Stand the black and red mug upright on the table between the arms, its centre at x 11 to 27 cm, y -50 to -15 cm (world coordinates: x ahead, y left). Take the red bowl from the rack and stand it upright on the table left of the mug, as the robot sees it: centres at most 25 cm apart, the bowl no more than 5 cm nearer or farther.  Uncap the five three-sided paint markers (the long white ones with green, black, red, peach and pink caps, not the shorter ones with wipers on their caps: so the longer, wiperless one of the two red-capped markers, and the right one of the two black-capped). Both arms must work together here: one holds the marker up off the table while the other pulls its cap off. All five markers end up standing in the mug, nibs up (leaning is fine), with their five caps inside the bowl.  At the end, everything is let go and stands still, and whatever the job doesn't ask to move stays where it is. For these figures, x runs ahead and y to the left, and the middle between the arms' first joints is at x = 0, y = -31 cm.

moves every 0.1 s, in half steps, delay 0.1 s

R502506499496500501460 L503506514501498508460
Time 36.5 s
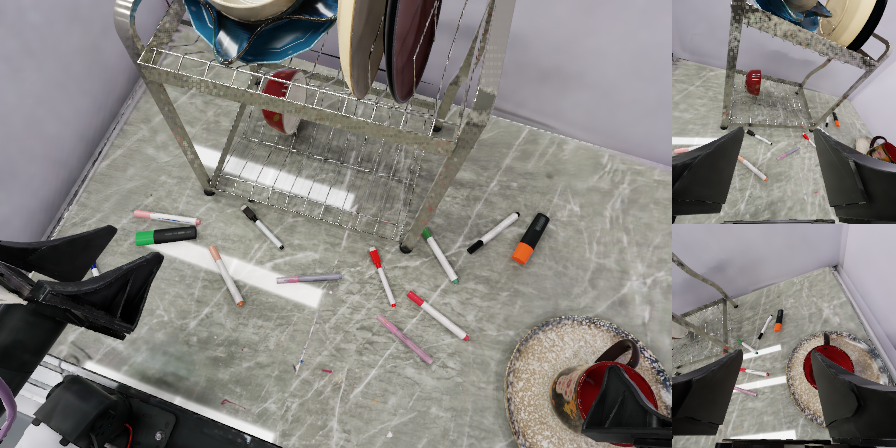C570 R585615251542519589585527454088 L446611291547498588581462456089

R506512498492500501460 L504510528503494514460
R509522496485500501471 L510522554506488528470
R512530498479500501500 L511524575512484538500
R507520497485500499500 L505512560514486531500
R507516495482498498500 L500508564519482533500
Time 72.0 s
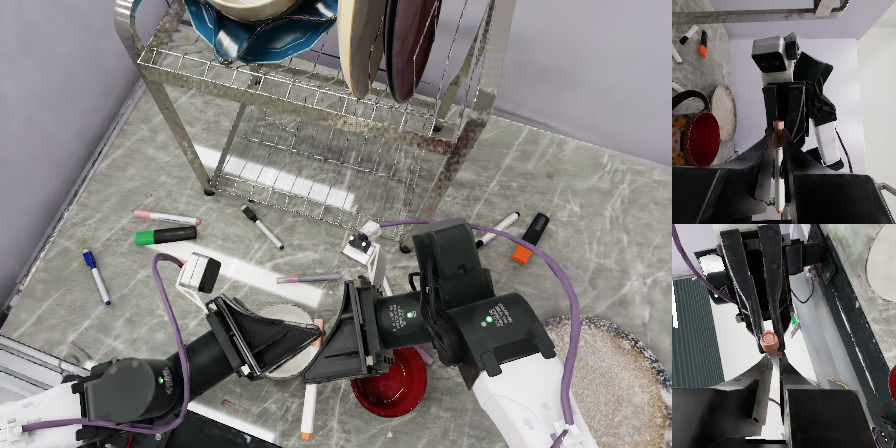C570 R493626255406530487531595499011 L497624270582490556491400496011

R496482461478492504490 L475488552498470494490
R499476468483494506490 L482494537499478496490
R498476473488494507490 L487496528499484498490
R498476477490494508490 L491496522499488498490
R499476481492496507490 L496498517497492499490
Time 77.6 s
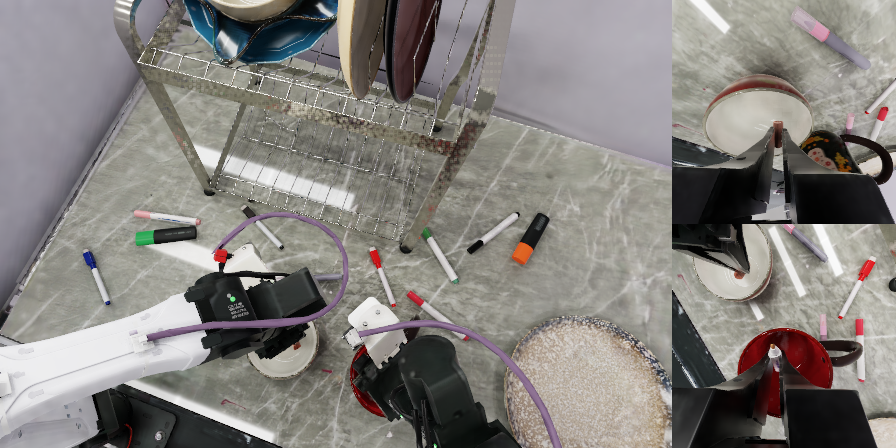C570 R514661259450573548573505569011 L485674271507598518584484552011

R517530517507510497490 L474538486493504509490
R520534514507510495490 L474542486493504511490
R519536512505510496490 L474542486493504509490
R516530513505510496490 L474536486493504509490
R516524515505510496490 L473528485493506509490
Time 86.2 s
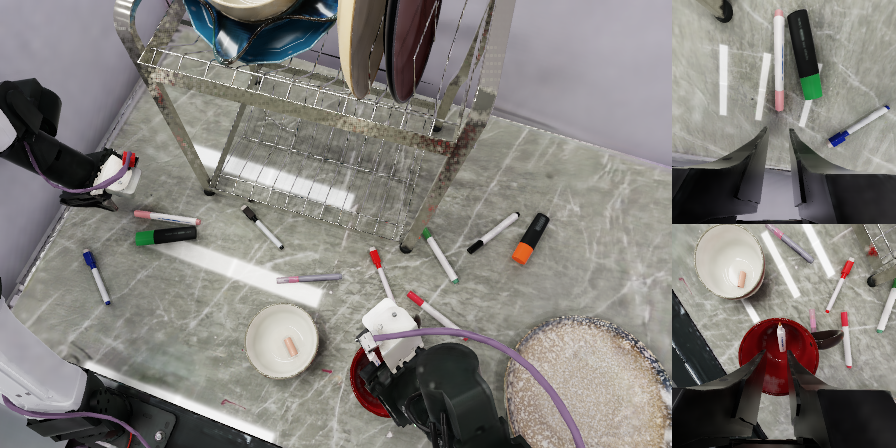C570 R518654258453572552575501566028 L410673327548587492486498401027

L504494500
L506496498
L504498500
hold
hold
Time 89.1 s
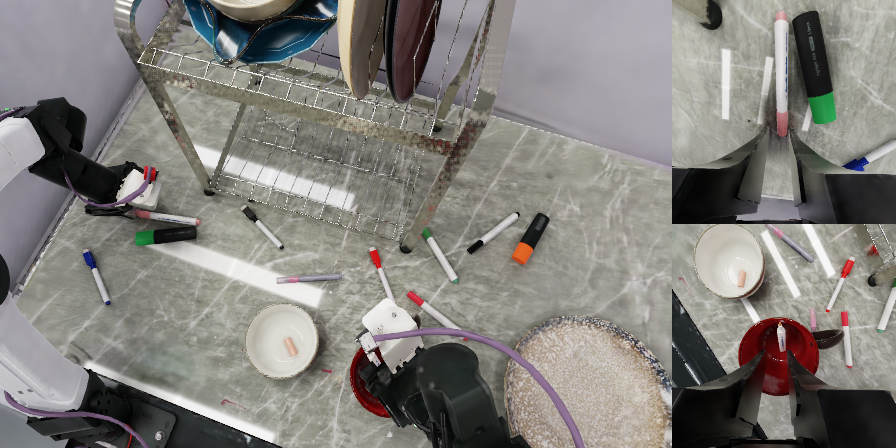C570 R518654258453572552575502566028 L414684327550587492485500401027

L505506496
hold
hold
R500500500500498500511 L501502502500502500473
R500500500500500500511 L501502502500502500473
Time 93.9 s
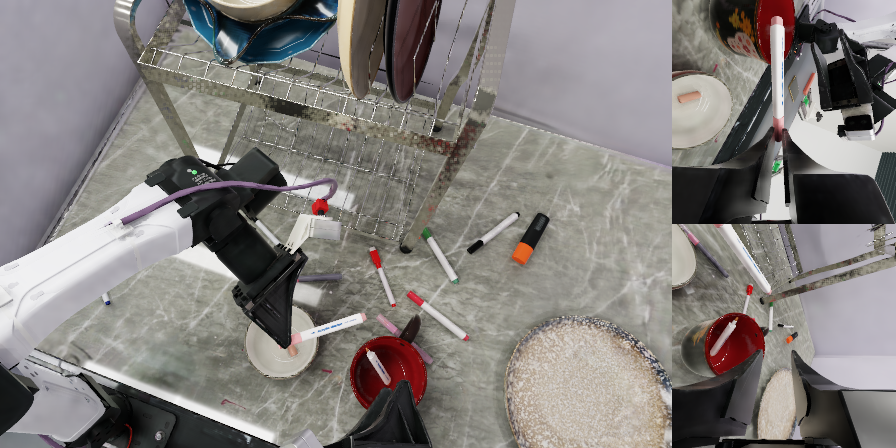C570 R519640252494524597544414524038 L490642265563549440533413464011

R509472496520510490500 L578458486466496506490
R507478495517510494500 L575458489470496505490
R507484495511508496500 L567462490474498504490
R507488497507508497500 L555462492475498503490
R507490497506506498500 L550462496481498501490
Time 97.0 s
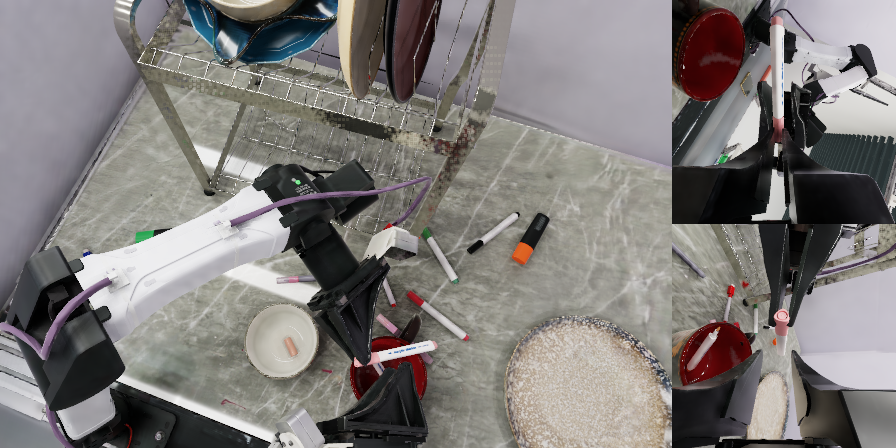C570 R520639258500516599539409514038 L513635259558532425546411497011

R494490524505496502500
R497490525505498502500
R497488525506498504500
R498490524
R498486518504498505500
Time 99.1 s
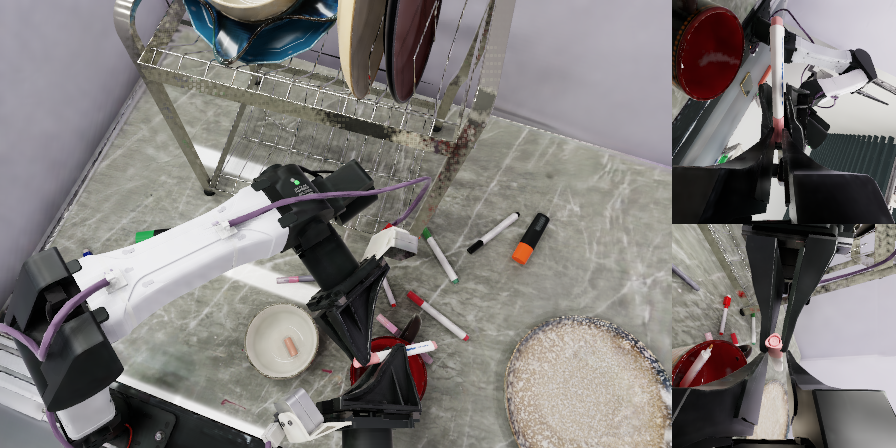C570 R519638263499513599540409512018 L513634259558533425546411497011

R499502498497500499490
R499502498497498499490
R499502498497500499490
R514508497498504494490 L497492497496500501490
R526514495496510491490 L493486494493500503490
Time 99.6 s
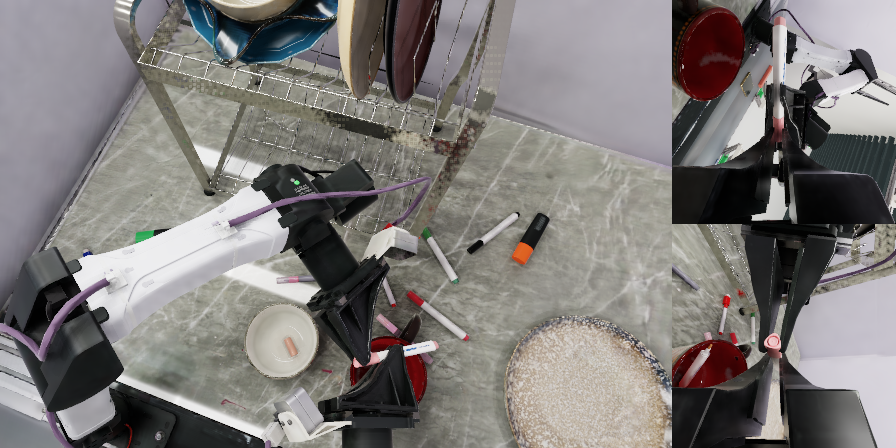C570 R519638263499513599540409512011 L513635259558533425546411497011

R538522492494516485490 L489478489489500504490
R548526491493520481490 L489472487487500505490
R556530490492524479490 L485468484485500506490
R562534489492526478490 L483464483483500506490
R566536488491528476490 L483460483481500507490
R568536487490528474490 L482460481481500507490
R572538486490530474490 L480456480479500508490
R576540486489532472490 L480454480479500508490
R561538486491524476490 L482456481481500505490
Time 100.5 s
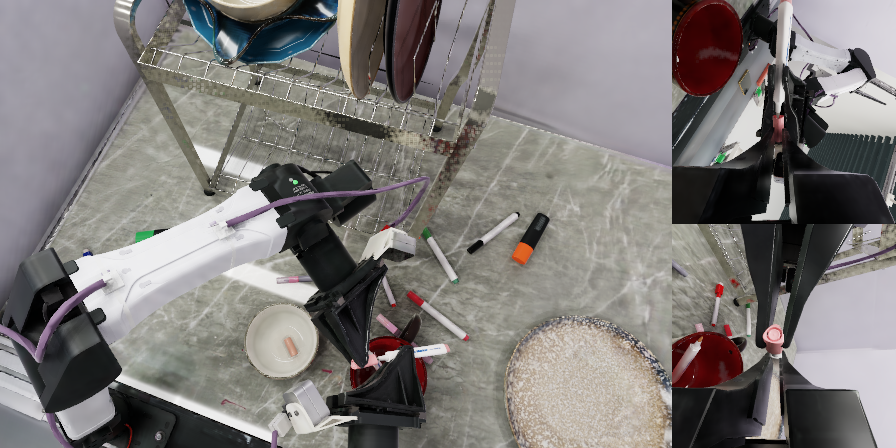C570 R524639263507515599536407511011 L512633258557531424547412499011

R546536485492518479490 L489470487484500504490
R535532485492514484490 L495480491487500505490
R529530487493510486490 L496486495489500504490
R526526488494508489490 L498486494491500504490
R524524489496508491490 L499488496492500501490
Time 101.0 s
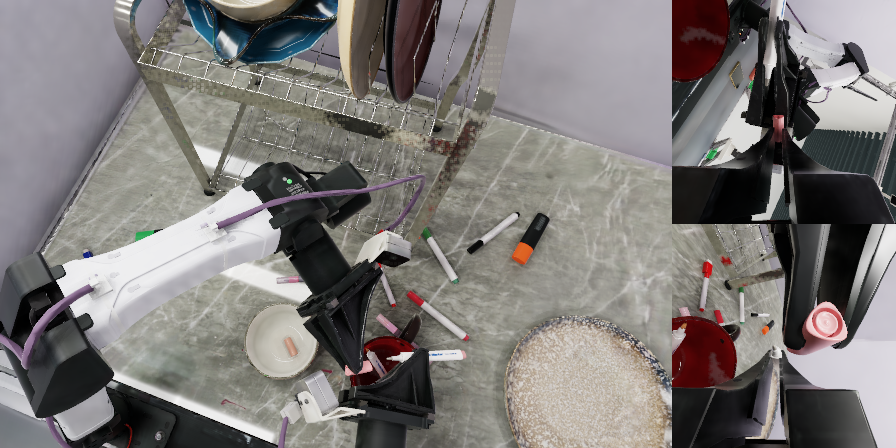C570 R528641263515517598531406511011 L510629257557529423549413503011

R522522490497508493490 L499488498492500501490
R520520490497506493490 L499490498494500500490
R512514493499504496490 L499492498
R507506495 L502496499
hold
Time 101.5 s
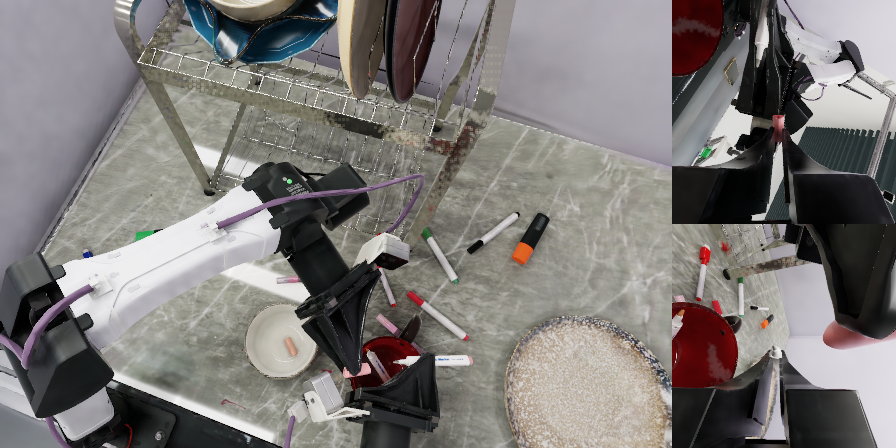C570 R530644262518517597527405512011 L510628256556526422549413506011

hold
hold
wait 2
R487496500496494506490 L495502504509500501490
R475492501492490512490 L488506507518500504490
R456486504483484523490 L475514514533498507490
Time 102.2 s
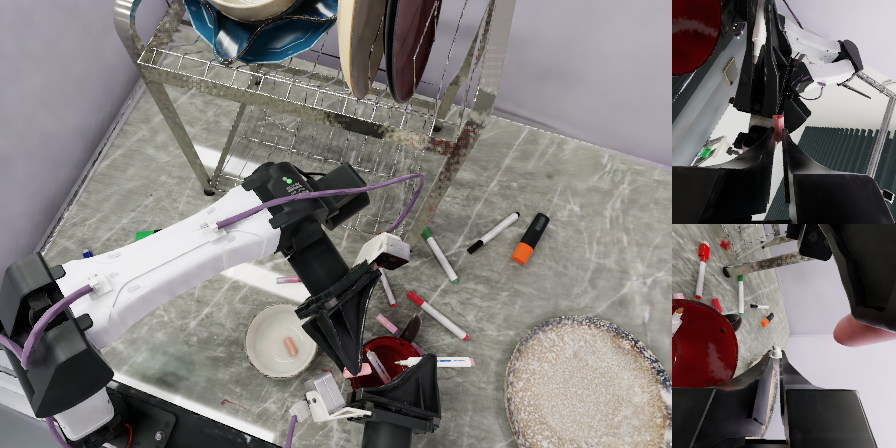C570 R531645261519518597527405513011 L510627256557526422549413507011

R435474509477478536490 L461524517549498511490
R427470510472474545490 L450532521561498514490
R430482507468472546490 L444544527565498514490
R441498503461474544490 L442562533566498518490
R447502501459476545490 L441580535566498522490
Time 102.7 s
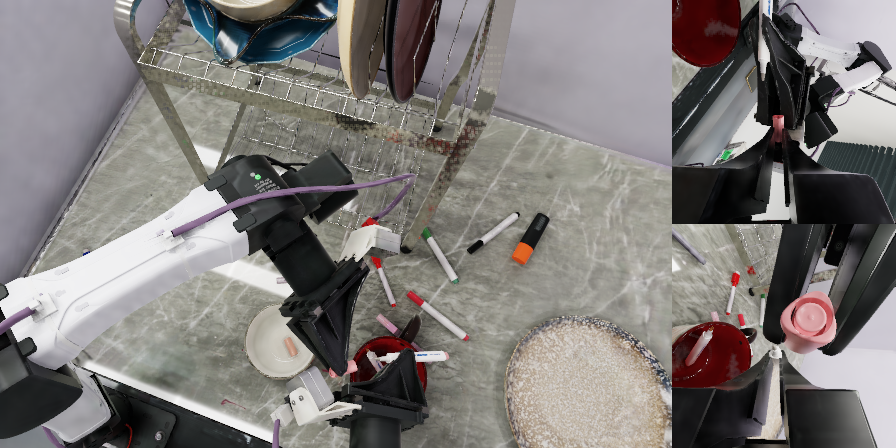C570 R522642263505533594542414528011 L505627257556545431551415486011

R451500501458480548490 L441592537567498524490
R451496501459480550490 L443596541570496521490
R452498499459482550490 L445600546571496518490
R454496498457484550490 L447600548573498518490
R456496497456486548490 L451606552575498517490
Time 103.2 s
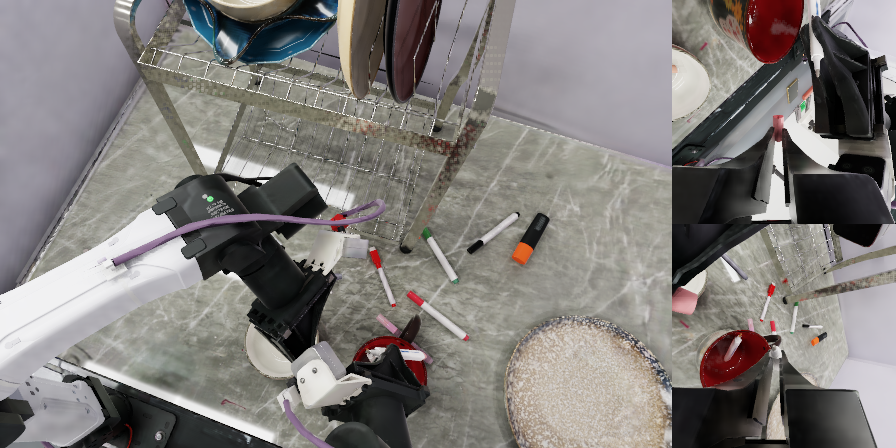C570 R518643264488553584559436549011 L494638258551570449559429462011

R459494498456486548490 L454612554575498517490
R463492497456488548490 L454616554574500515490
R464490494458488548490 L457614557572500516490
R464486494470488539490 L472588555560498512490
R464484494470488539490 L482588554552498508490
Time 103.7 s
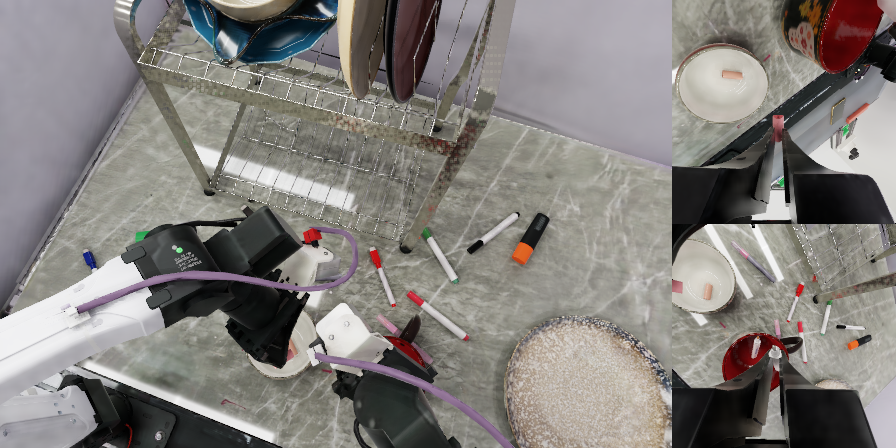C570 R516644265474567569572466560011 L485654261544586475564450442011

R467480497469490542490 L489594551547498506490
R470474500475492535490 L491584544541498506490
R475484501478492534490 L500588539532498505490
R474498493480490531490 L512588538526498501490
R476498494485490527490 L511578536522498500490
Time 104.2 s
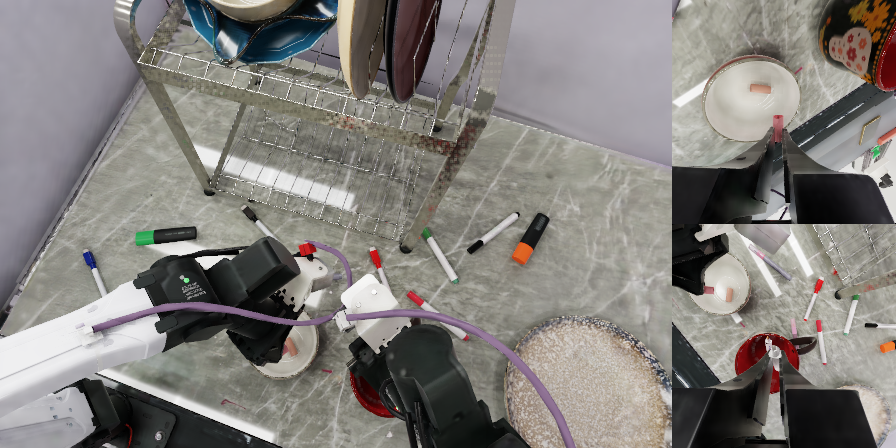C570 R516645265463573558577489563011 L482667264542590489565462435011

R485524493491492521490 L505572530517498504490
R487546488495490515490 L504558528517498504490
R486552486498490511490 L502548527517498504490
R486540492504492511490 L496544523514498508490
R483516506511492513490 L493538520512498508490
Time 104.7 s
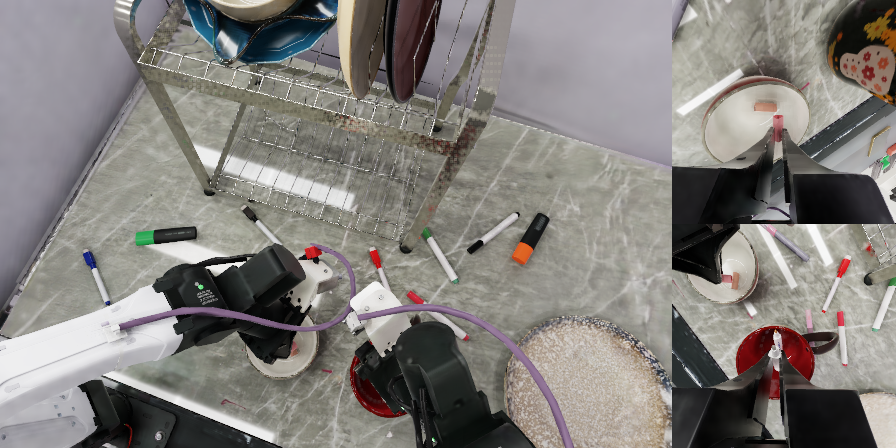C570 R517655261459577549577500564011 L485674265544589492564462433011

R483510511514492514490 L490534519512498508490
R484504508514492514490 L488534519512498508490
R483500511514492514490 L487534518512498508490
R483490511513492512490 L487530516510498509490
R482486513513492512490 L492520512507498508490
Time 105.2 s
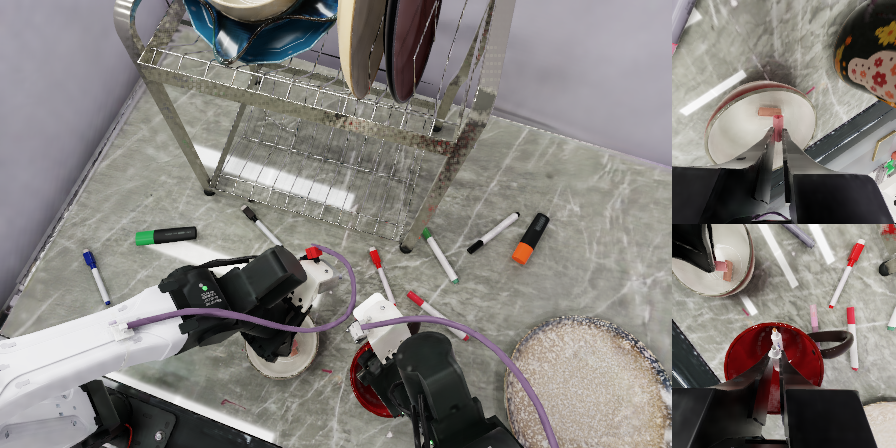C570 R518663260459577549577500564011 L484677266543590494565465433011

R481486511513492512490 L497508510505500502490
R484492508511492511490 L500502506
R485496506511492511490
R484492508511492511490
R482486509511492511490
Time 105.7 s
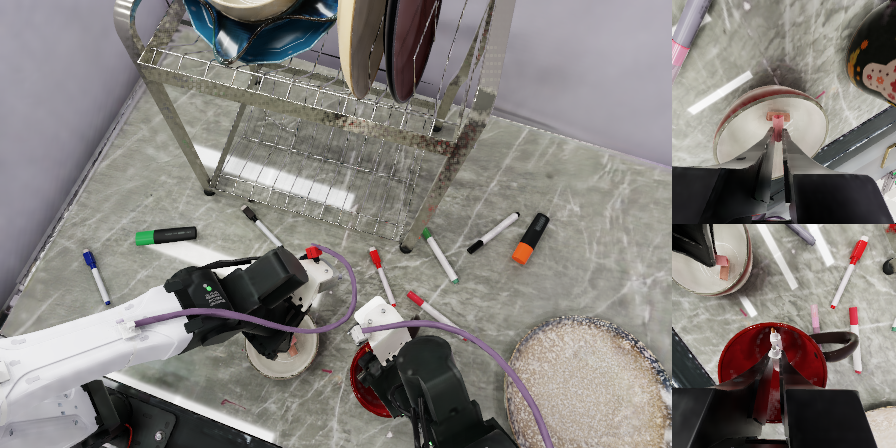C570 R518666259459576550577500564011 L484678268541591497566468432011

R481478511511492511490 L499498496
R481476511511492511490 L499500496
R483476511510492509490 L499500496
R482478509508492510490 L499500496
R486480507507492508490
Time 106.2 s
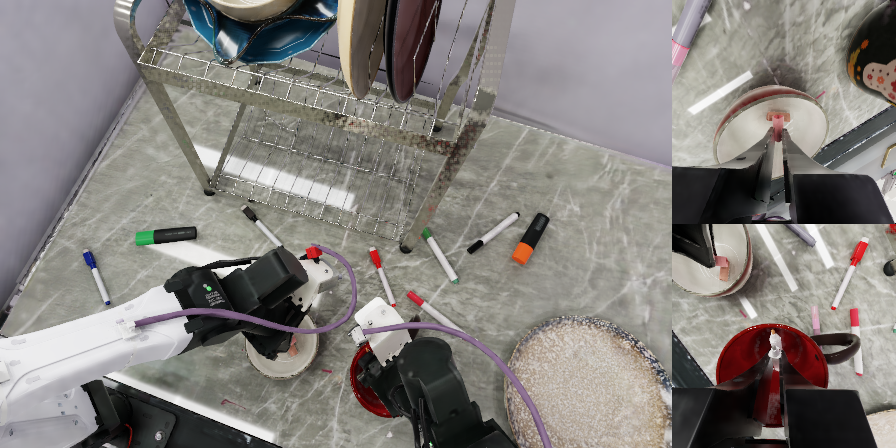C570 R517666260457575551577500564011 L484678268541591497566468432011

R489484506507494506490
R493488505503496503490
R497494503
hold
hold
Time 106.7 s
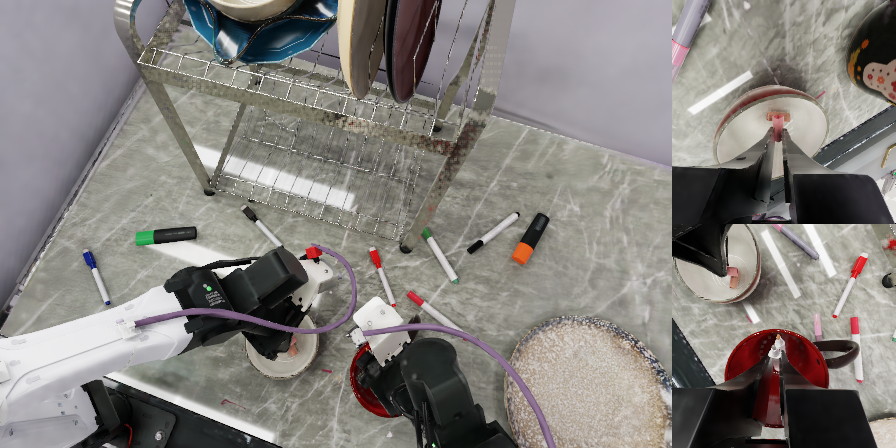C570 R516664260453572552575502566011 L484678268541591497566468432011

hold
hold
hold
R501498502500500500517 L499498498500500500518
R501498502500500500517 L497498499500500500518
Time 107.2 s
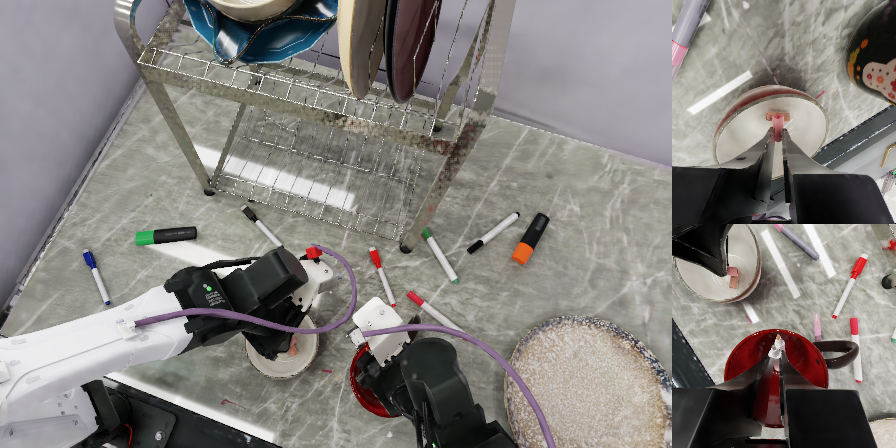C570 R516664260453572552575501566011 L484678268541591497566468432011

R501498502500500500516 L497498499500498500516
hold
hold
L503496501
L503496501
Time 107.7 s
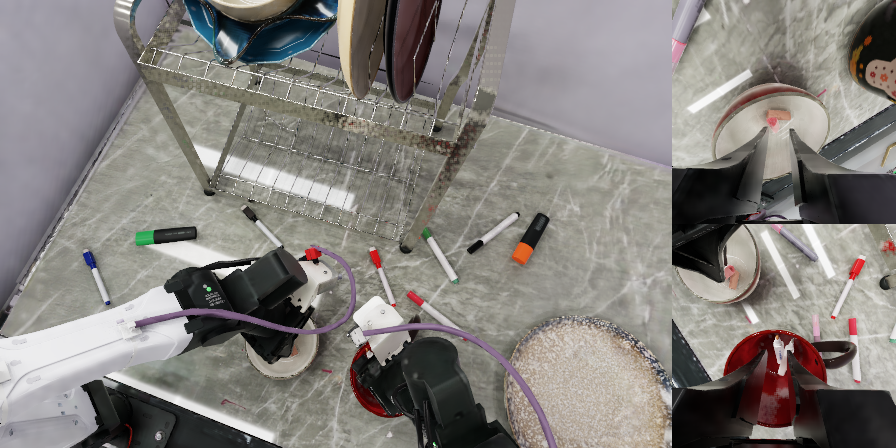C570 R516663261453571552575501566027 L483679267540591496566468432028

R502488495 L501488502
R504472492 L499480503
R511446489500502500500 L497460503
R518424487500504500500 L497444503
R540426493496516500500 L500428504
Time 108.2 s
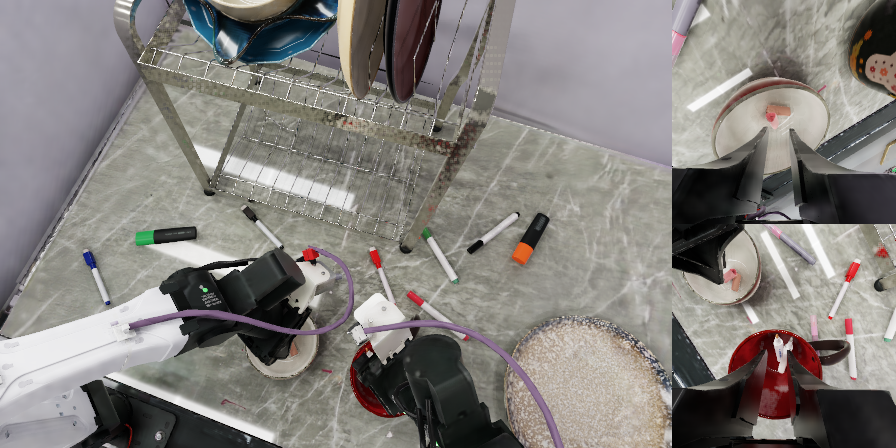C570 R516659261453571553575501566027 L482677266539592496566468432028

R559442499490528497500 L503418507
R577470507482542496500 L501428508
R586490513477550496500 L498444505
R589496520477558496500 L498464505
R587502527479560495500 L498476507
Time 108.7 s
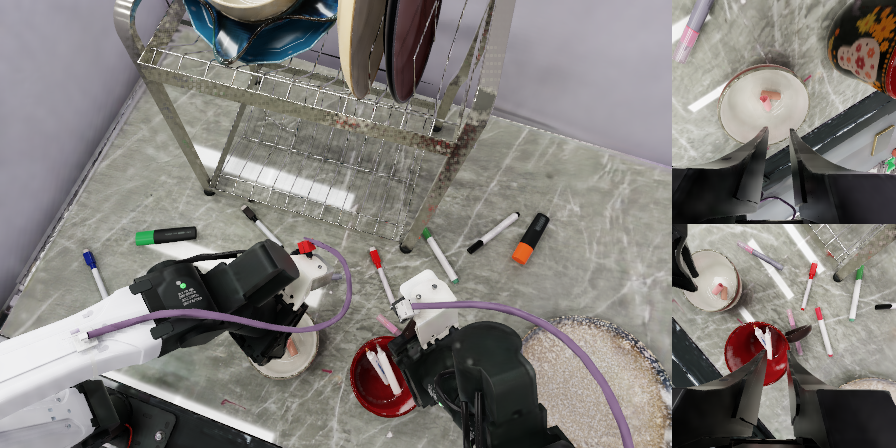C570 R527646266463571559586502551027 L482667266540591496566468432028

R582510531479562495500 L504480509
R581512534482562496500 L509480512
R579514539484564497500 L511478513
R579516541489566498500 L512478515
R577520546490566497500 L512482515
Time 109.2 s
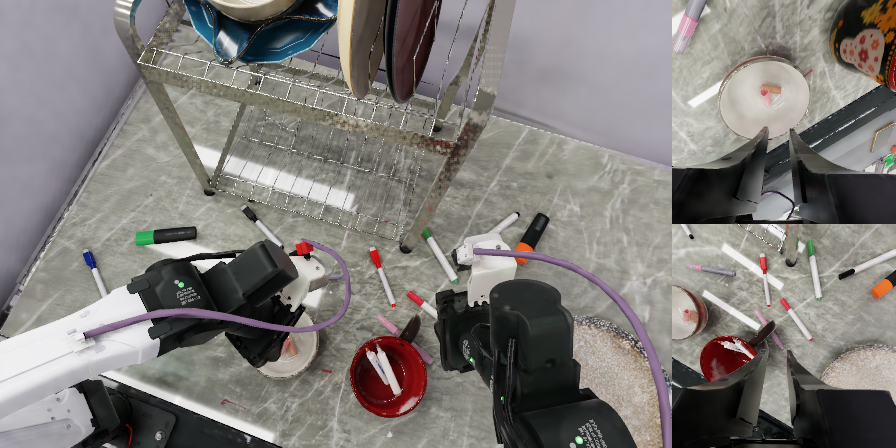C570 R541645274484577562598504520027 L481666266539592495567469432028

R574524549492566496500 L505488509
R572528554494566496500 L501496504
R570530557496568495500
R568534562500568494500
R568536568504570494500
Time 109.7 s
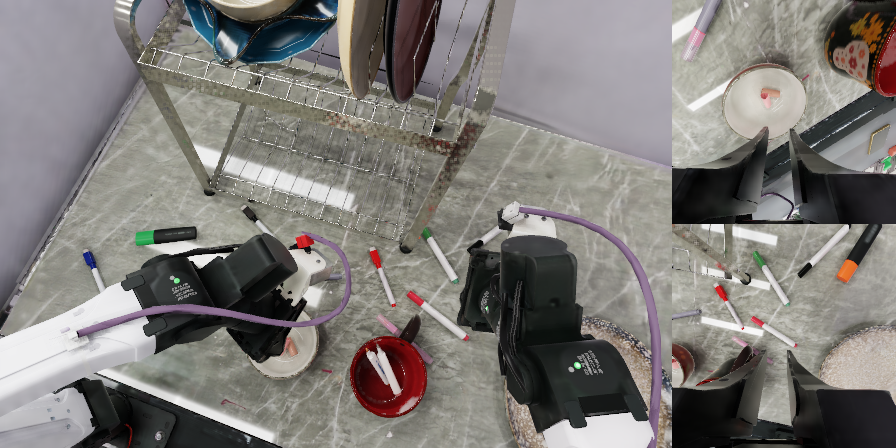C570 R553650284507581558599502485027 L482664267541591497567468433028

R563540572508568493500
R562542575512568491500
R549528556512554491500
R545528558514552491500
R545528558514552491500
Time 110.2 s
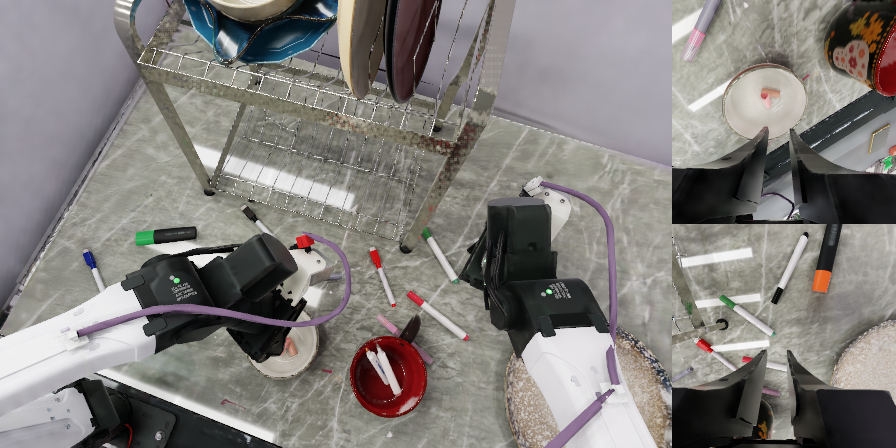C570 R561659296527581552589499454027 L482664267541591497566468432028

R543526557514548491500
R541534551511546489500
R536534540509542490500
R534526539511538489500
R531522531511534489500
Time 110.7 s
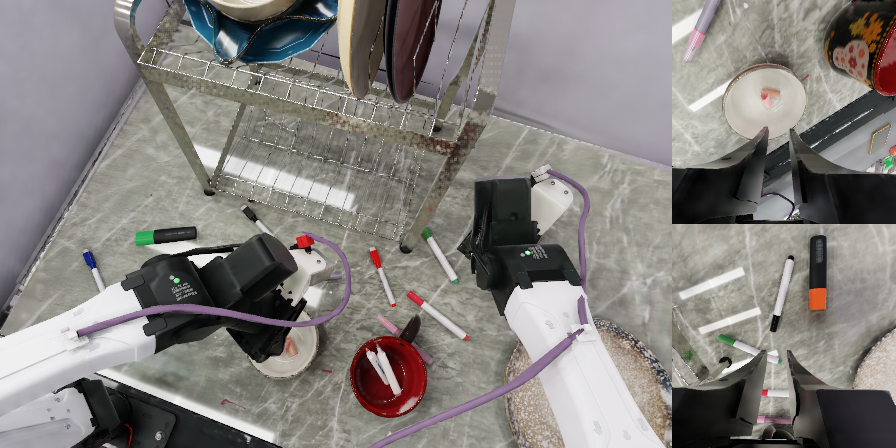C570 R565666306540578548577499436027 L482664267541591497566468432028

R528518524509530490500
R524512519507526491500
R522510518507522491500
R522512513505520490500
R521514509503520490500
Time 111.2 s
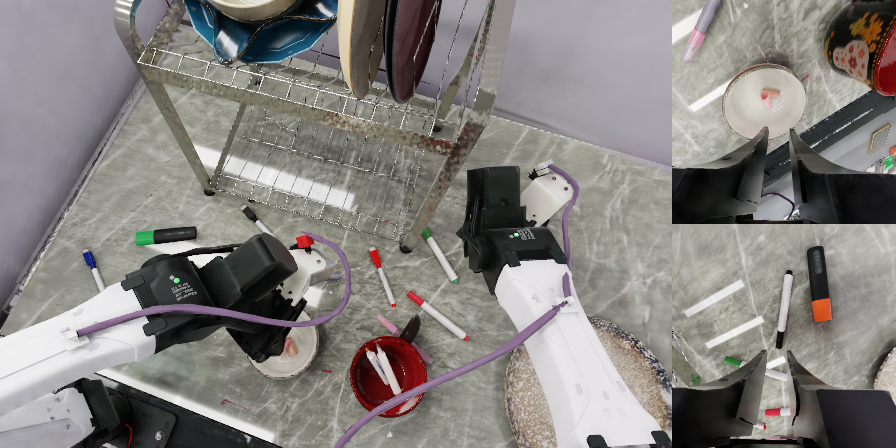C570 R567669311546576546570501428027 L482664267541591497566468432028

R521516509503520490500
R519514506503518490500
R518510497501516491500
R518506496501512491500
R515504494501512491500
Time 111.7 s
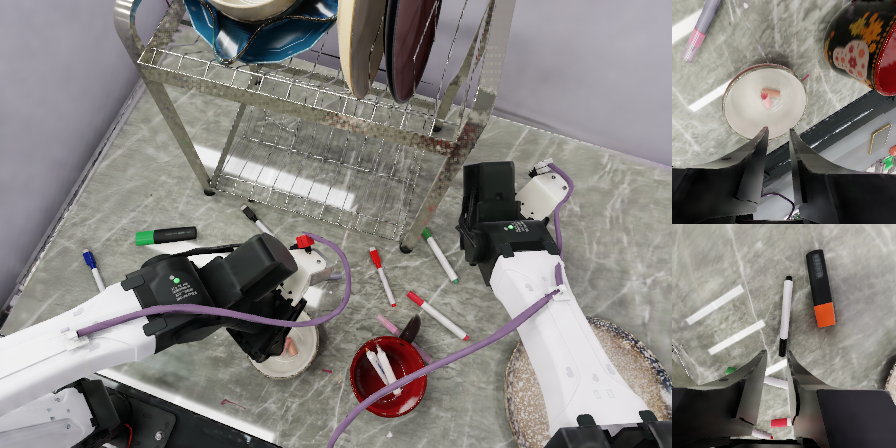C570 R568671314549575544566501425027 L482664267541591497566468432028

R515504494499510492500
R515504494499510492500
R515504494499510492500
R512506491499508492500
R508506493498506494500
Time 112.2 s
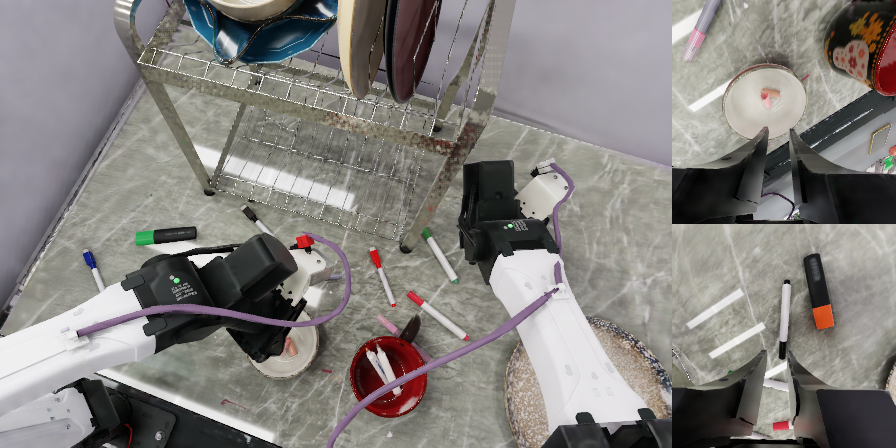C570 R569671314551574544564501423027 L482664267541591497566468432028

R504504492
R502506493
R500506494
R499504496
R499504496
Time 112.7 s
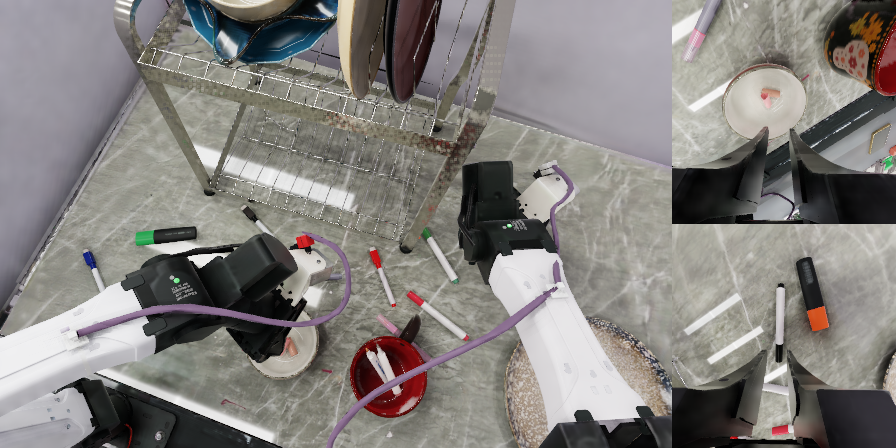C570 R571671314554572542562500421027 L482664267541591497566468432028

R499504496
R499504498
R497502499
R497502499
R497504499
hold
R503512503
R508520505
R516536513500502500500
R520542520
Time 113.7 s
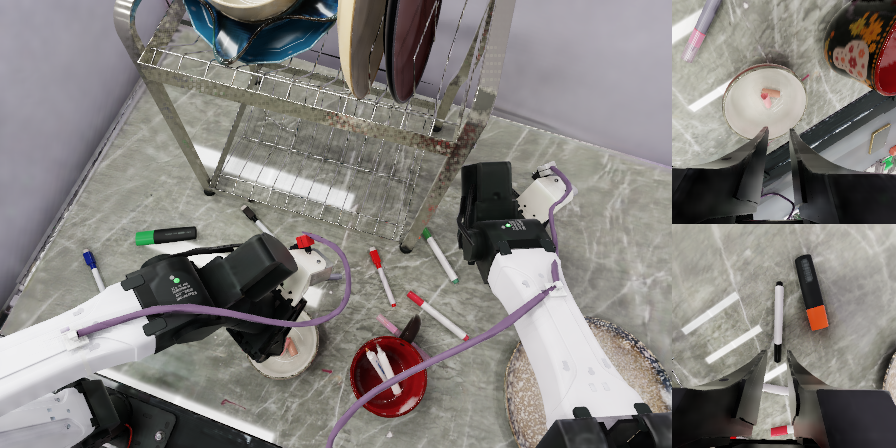C570 R571672313554573541562498421027 L482664267541591497566468432028

R523540521503504501500
R519532523
R515520524507500502500
R510510526509500501500
R507508525509498501500
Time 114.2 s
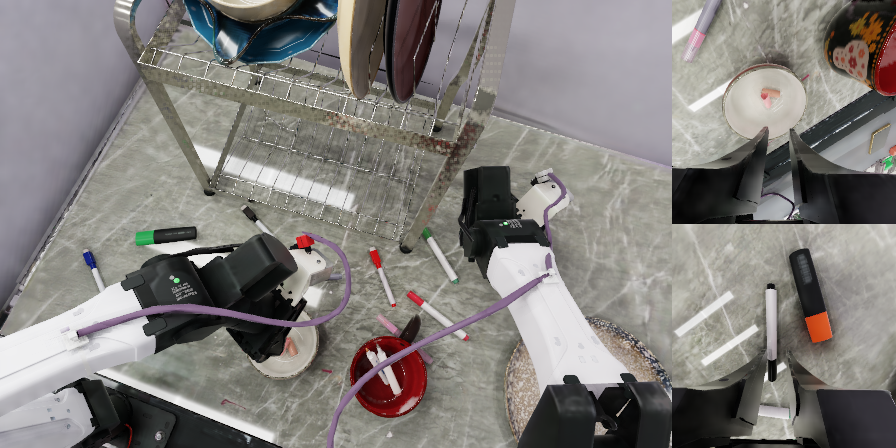C570 R575681314556574538559496420027 L482664267541591497566468432028

R507510523507498502500
R506506521507498502500
R507508519507498502500
R505508519507498502500
R503504518507496502500
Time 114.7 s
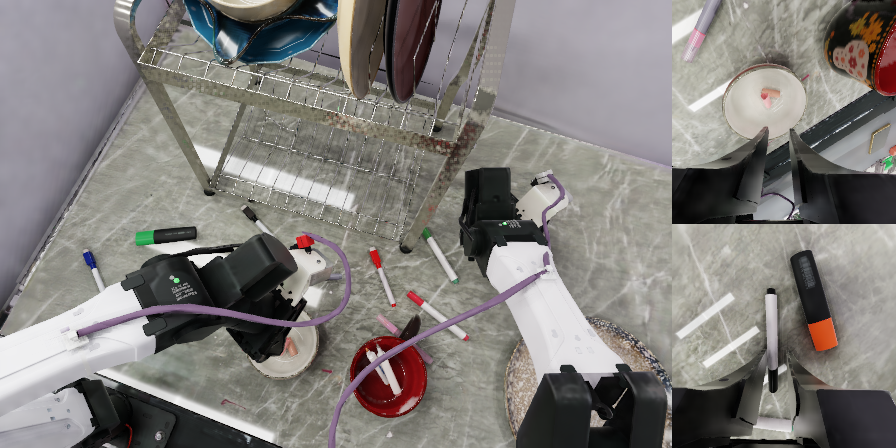C570 R576684316556574538559497419027 L482664267541591497566468432028

R501504515
R500502511
R501504508
R500504506
R500504506
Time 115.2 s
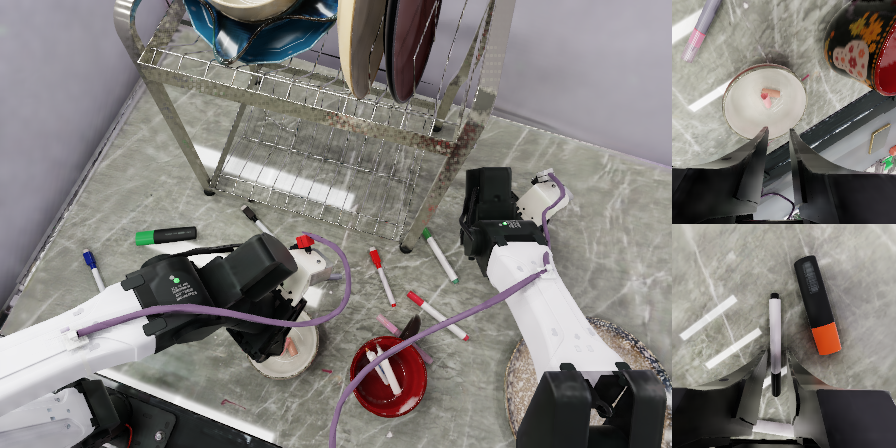C570 R576684317556573540559498419027 L482664267541591497566468432028

R500504504
R499504503
hold
hold
hold
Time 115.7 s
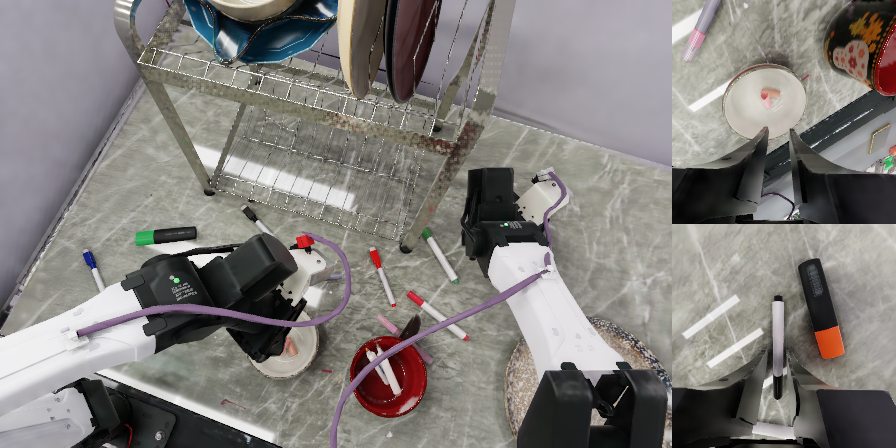C570 R576684318555573541560500420027 L482664267541591497566468432028

hold
hold
R499502498498502501473 L500500500499500503510
R499504498498502501473 L500500500499500503510
R499506498498502501483 L500500500499500503508
R499506498498500501490 L499504498
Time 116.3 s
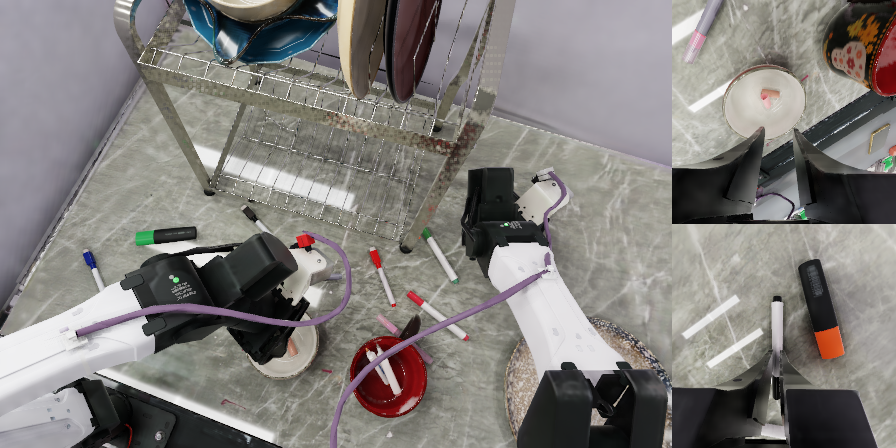C570 R576684318555573541560500420011 L482663268541591497566468432037

R499506498498500501490 L497506497
R499506498498500501490 L497506497
R499492498 L500498496506502500500
R499478498 L506488493513502495500
R494448496 L515474490526504490500
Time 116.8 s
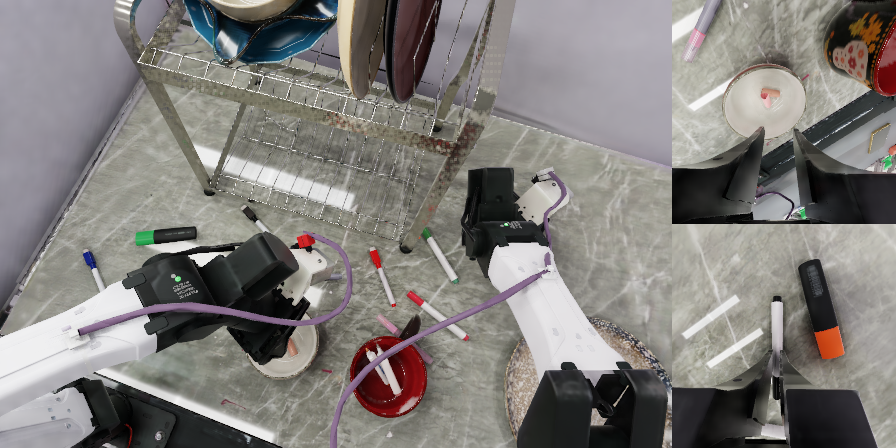C570 R576684318555573541560500420011 L482664267540591497566468432038

R490418491500500504490 L522460490539504483500
R492420495 L518464496534502483500
R476402488509500512490 L515468501533498485500
R459386481515500518490 L510478505532496488500
R448372477522500524490 L511482502534496489500
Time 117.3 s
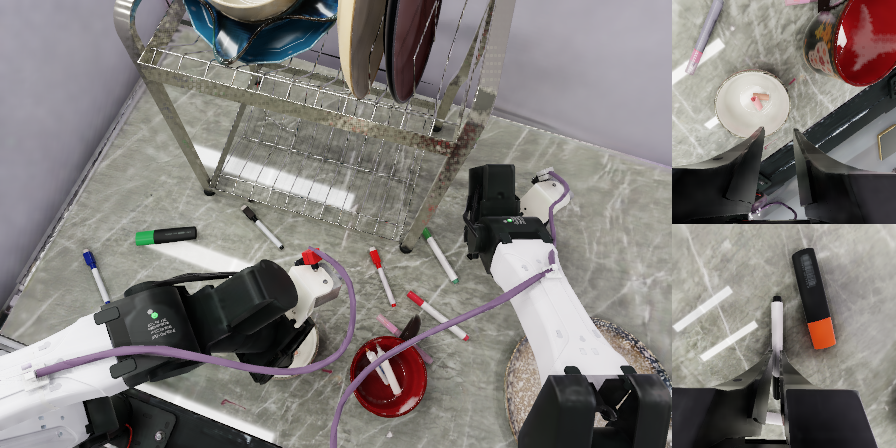C570 R575682314552577537561496421011 L485657264547588508560474424038

R441374467521500528490 L515476499536498487500
R429392454518500532490 L516470503537496484500
R419410449513498534490 L515470507536494482500
R433434457508498527490 L512480508531494486500
R433434457507498529490 L512478510531494486500
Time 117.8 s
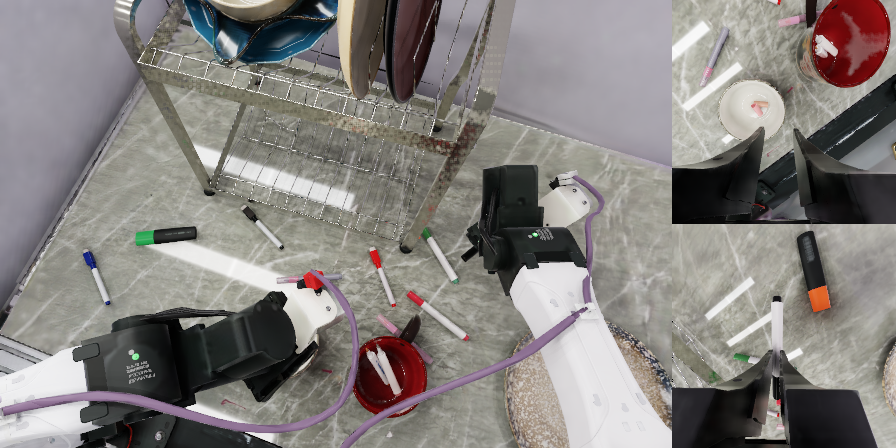C570 R566666309540581543560513421011 L488652262553582521555485418038

R430432451508500531490 L514476510530494484500
R422426442506500534490 L515472507534494483500
R431428453507500529490 L512476508529494485500
R429426454505500530490 L512472510530494484500
R428434450501502532490 L514470510532494484500
